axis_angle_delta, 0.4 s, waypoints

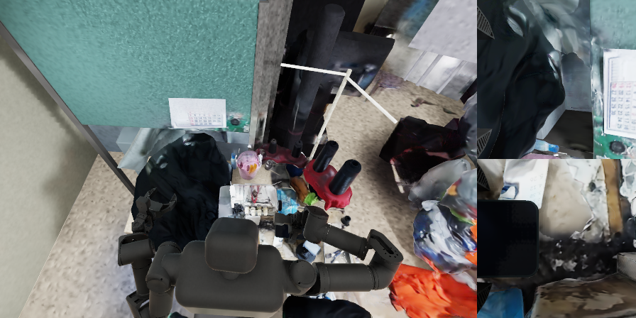R 267 -262 -9, 0 20 -98, 100 -3 -1, 94. L 373 343 188, 94 -24 -26, -25 -97 0, 94. Camera -129 -23 1232, 56 2 -83, 6 -100 1

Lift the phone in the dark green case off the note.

right position: 0.1 0.0 1.2; rotation: -0.16 -0.99 0.02 0.3; gripper: 6.7
